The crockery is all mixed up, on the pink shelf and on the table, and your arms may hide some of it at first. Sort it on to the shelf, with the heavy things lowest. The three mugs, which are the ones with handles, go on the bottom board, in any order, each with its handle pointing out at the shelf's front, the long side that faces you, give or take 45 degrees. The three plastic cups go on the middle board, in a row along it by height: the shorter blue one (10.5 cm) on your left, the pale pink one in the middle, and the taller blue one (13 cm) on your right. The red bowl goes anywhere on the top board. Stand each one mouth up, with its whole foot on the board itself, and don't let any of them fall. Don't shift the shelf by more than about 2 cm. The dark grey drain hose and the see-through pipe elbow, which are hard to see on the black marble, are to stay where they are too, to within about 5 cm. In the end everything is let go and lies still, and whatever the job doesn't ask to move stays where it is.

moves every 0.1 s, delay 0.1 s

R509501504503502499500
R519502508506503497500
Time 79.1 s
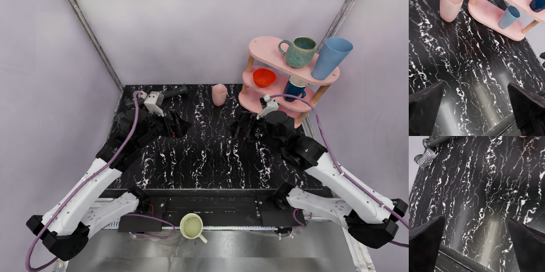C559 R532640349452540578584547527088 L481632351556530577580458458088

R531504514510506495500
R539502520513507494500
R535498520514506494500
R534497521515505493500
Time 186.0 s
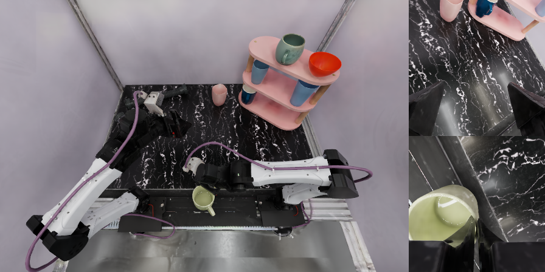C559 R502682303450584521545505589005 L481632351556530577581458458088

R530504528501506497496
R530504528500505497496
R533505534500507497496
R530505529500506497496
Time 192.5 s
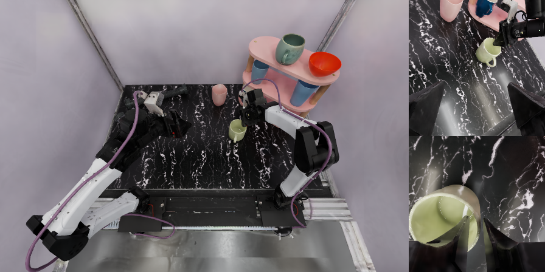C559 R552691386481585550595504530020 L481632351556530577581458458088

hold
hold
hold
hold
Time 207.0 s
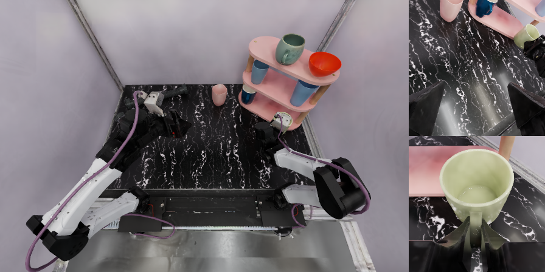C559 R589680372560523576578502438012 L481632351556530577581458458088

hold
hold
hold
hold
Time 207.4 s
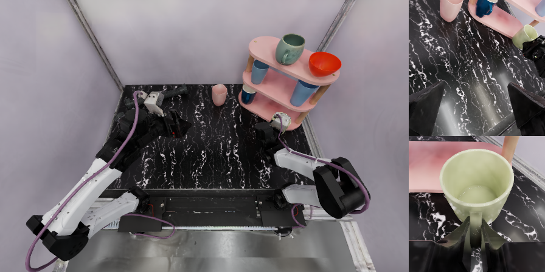C559 R588681372558525577580502439012 L481632351556530577581458458088

R505499504
R508499509
R512499514
R511499517
R514496524
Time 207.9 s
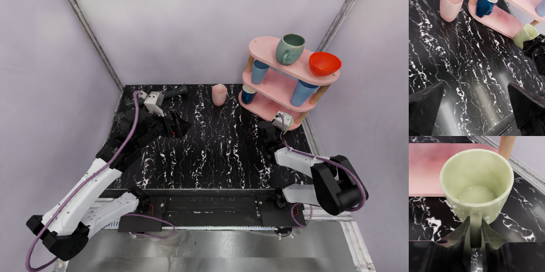C559 R592682374561525576578500437012 L481632351556530577581458458088

R516492531503497500490
R520488539504497501490
R519483544506496501490
R509480538507495501490
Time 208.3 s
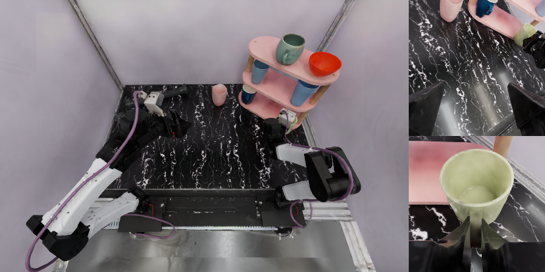C559 R600685379562528573576497436012 L481632351556530577581458458088

R506482536508495501490
R504486533507495501490
R505488530507496501490
R504492526507497501490
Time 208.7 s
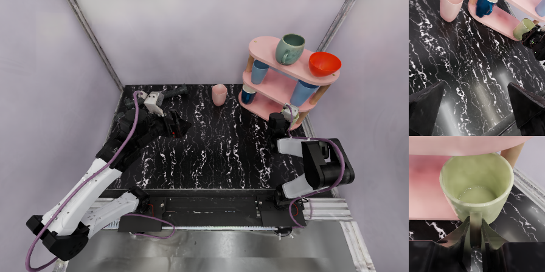C559 R604685385561528574577497437012 L481632351556530577581458458088

R500492522508497501490
R498492521508496501490
R498493519507497501490
R497493516506497501490
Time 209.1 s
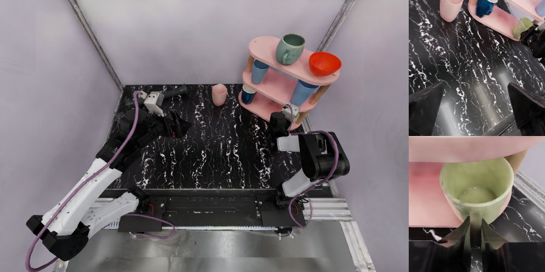C559 R606688389561527574577498437012 L481632351556530577581458458088

R496495514505497501490
R496498512504497501490
R496500511503497501490
R496503510502497501490
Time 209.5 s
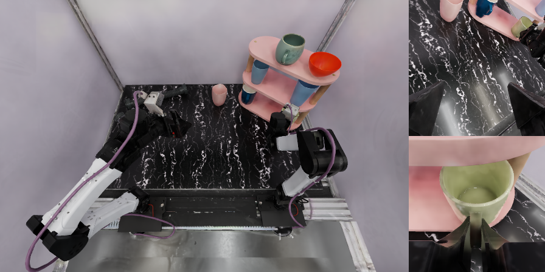C559 R607688390561525575578500437012 L481632351556530577581458458088

R496503508501497501490
R496503507500497501490
R496502506499497501490
R496502505499497501490
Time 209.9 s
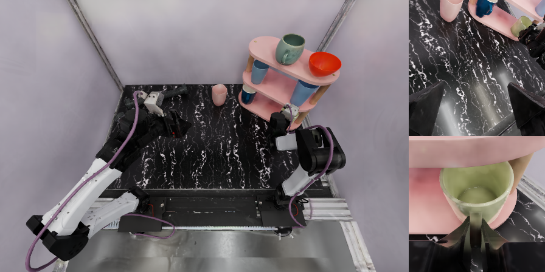C559 R607689391561523576577501437012 L481632351556530577581458458088

R496502505499497501490
R496502505499497501490
R496502505499497501490
R496502505
R496502504
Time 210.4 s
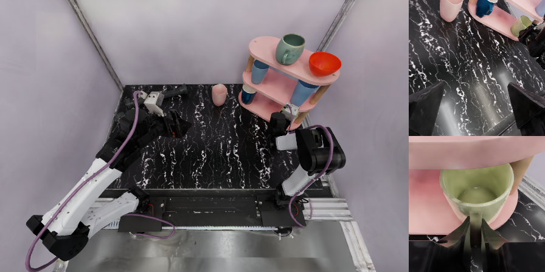C559 R607689392561524576578502437012 L481632351556530577581458458088

R497502502
R498502500
R498502499
R499502499
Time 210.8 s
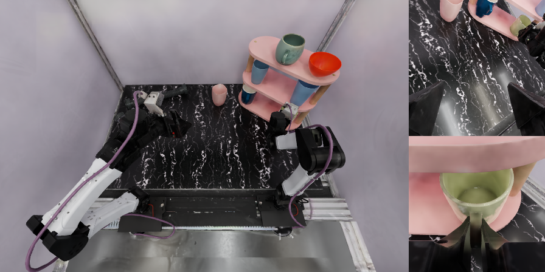C559 R606689393559524577579502438012 L481632351556530577581458458088

R499502499
R499502499
R500502499
R500502499
R500502499
R499502499
R500502499
R500502499499500500527
R500502499499500500528
R500502499499500500525
R501502498
R501501498
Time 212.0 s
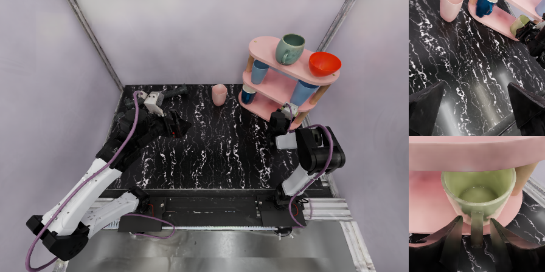C559 R606689393559525577579501439038 L481632351556530577581458458088

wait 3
R501501499
R501501499
hold
R501501499
hold
hold
R501501499
R496500493
R491500488
R485499479
R478496473
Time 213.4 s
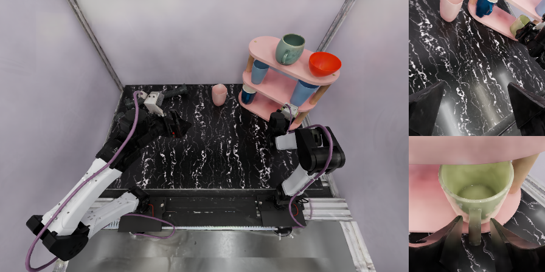C559 R605690392559525576579501438038 L481632351556530577581458458088

R478488474
R480484476
R482475482501501500500
R483467485
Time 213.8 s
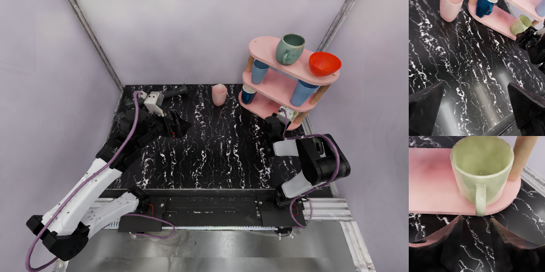C559 R598687385558524578580502440038 L481632351556530577581458458088

R482451491499499500500
R481437499
R480431502498498500500
R480434501496497499500
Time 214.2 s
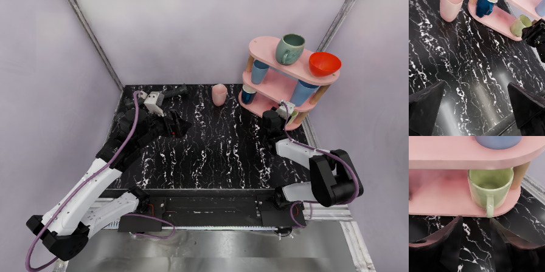C559 R591670385557521580581506441038 L481632351556530577581458458088

R481440497493497498500
R481442496492497497500
R481440496493497497500
R481438497494497497500
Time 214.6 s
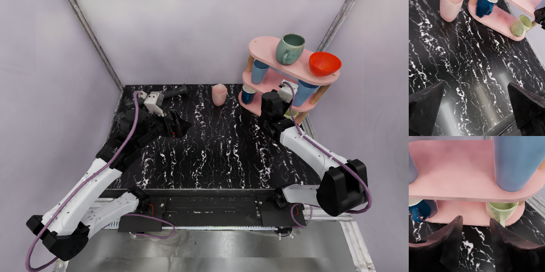C559 R584647388553521582583507444038 L481632351556530577581458458088

R482440497493497497500
R481443499492497497500
R482449499492497496500
R483452499492497496500
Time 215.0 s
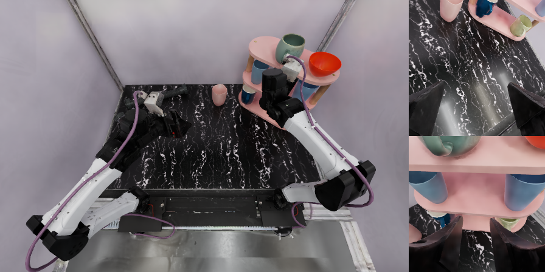C559 R577623391550520584585509447038 L481632351556530577581458458088

R488462499492498496500
R491468500492498496500
R498484503493499496500
R503495505493499496500
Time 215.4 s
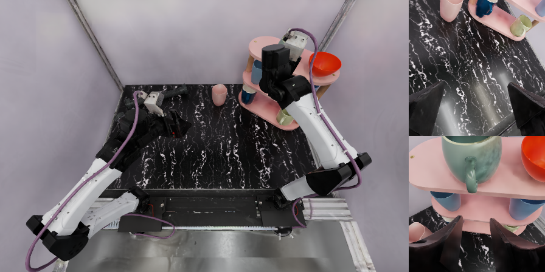C559 R573607393549521585586507449038 L481632351556530577581458458088

R504502504494499497500
R505503506495498497500
R506501506497498498500
R507500507497498498500
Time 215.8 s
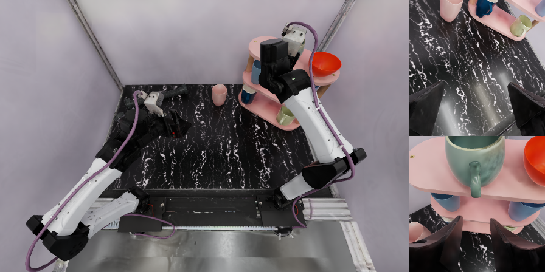C559 R573607395549523584586504449038 L481632351556530577581458458088

R506499508498498499500
R504498510499497499500
R504498510499497499500
R503497508499497499500
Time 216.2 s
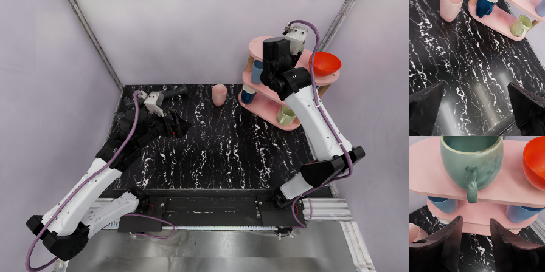C559 R575608397550524583585503448038 L481632351556530577581458458088

R501495506
R500495504
R499495502
R500495502
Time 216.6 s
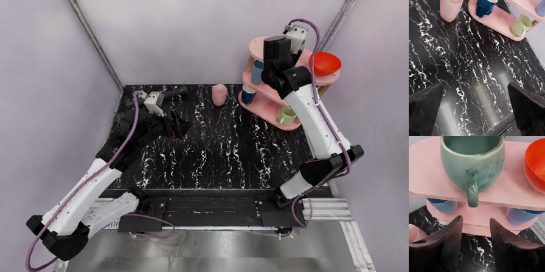C559 R575608398549524583586502449038 L481632351556530577581458458088

R500495502
R500496501
R500498501
hold
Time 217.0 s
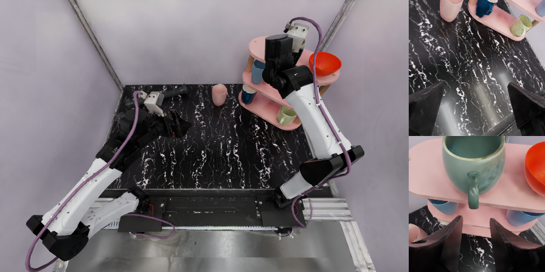C559 R575607398548524584587502450038 L481632351556530577581458458088

hold
hold
hold
R505499507
R509499515
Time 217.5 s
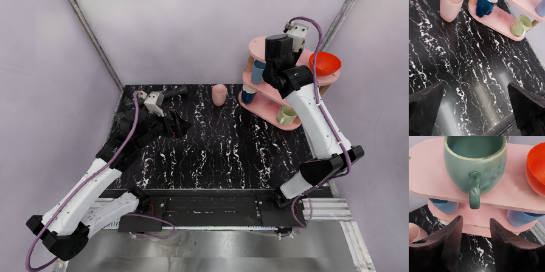C559 R575607398548524585587502451038 L481632351556530577581458458088

R513499522
R512500524
R506501518
R505500515
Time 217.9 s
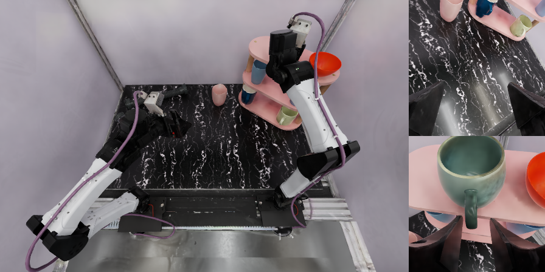C559 R580607404549524584586502449038 L481632351556530577581458458088

R504498513
R505496513
R504498510
R501499506
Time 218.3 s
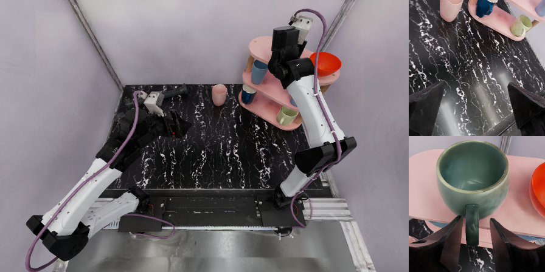C559 R582607408549525584586502449038 L481632351556530577581458458088

R499500502
R498498501
R499498501
R499498500501501500480
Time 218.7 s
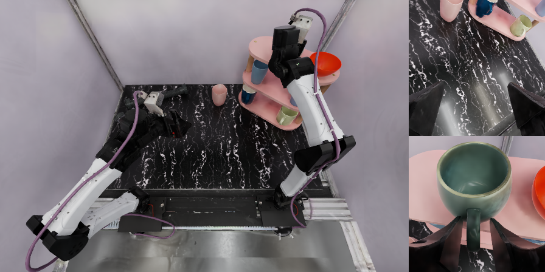C559 R582607410548525584587502450038 L481632351556530577581458458088

R499500500501501500481
R499500500501501500486
hold
hold
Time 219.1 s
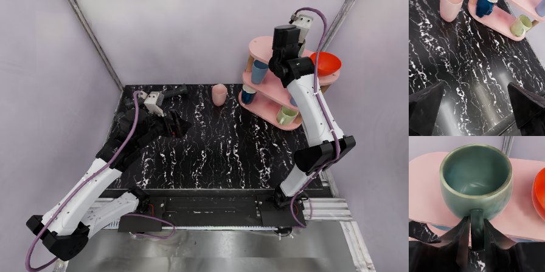C559 R582606410548524584587502450019 L481632351556530577581458458088

hold
R501502499500501500481
R502502499499501500481
R501503499499501500488
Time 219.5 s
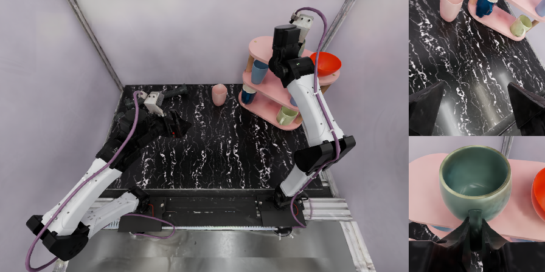C559 R582606410548523584586503450012 L481632351556530577581458458088

R500503499499500500489
R500503499499500500489
R501495499
R501487499
R500487499
R500488498
R500489496
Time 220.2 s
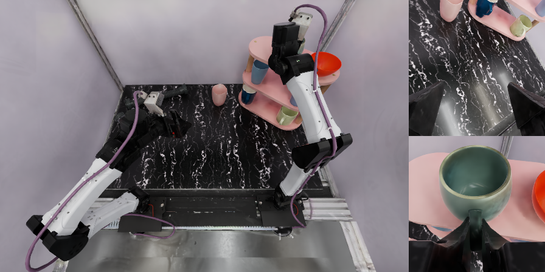C559 R582606411549525584586501450012 L481632351556530577581458458088

R501489496
R501489496
R501489497
R500490499503500501490
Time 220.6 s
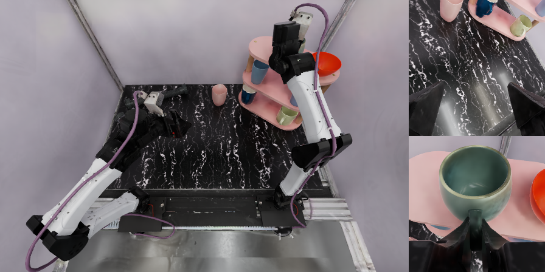C559 R582605410549526583586500450012 L481632351556530577581458458088

R499491500504500501490
R499493501503500501490
R499496501
R500495501
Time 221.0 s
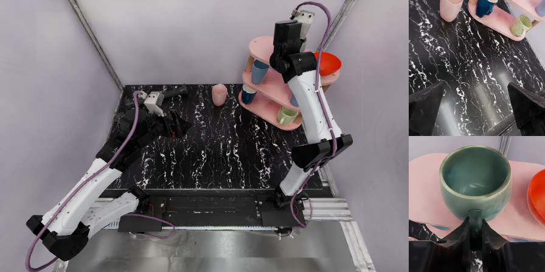C559 R582604409549526583586500450012 L481632351556530577581458458088

R500496501
R500496501
R500498501
R500498501
hold
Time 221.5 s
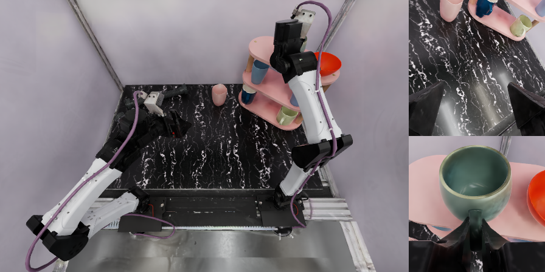C559 R582603409549525584586501450012 L481632351556530577581458458088

hold
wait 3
R492496494500499500490
R483493488
R474490479500498500490
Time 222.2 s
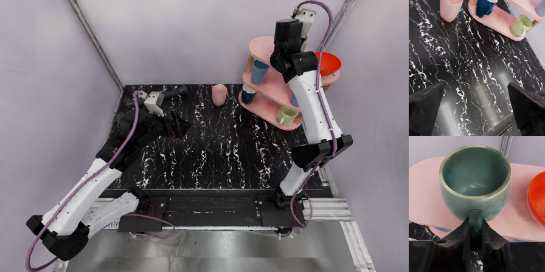C559 R582602409549524584586503449012 L481632351556530577581458458088

R465491472499497500490
R469496472497497499490
R473501466496499499490
R476503462497501499490
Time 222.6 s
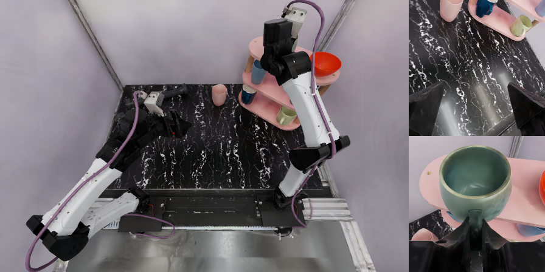C559 R570599405544523587589504454012 L481632351556530577581458458088

R485504466497502499490
R486512465498502499490
R490522465497504498490
R496522472497504498490
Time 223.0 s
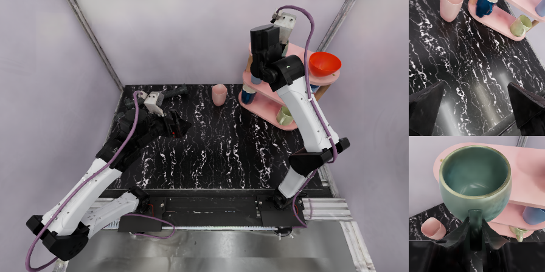C559 R561600398542524588589505456012 L481632351556530577581458458088

R495526477498504499490
R499532480499505499490
R501534480499506498490
R501537482500505499490
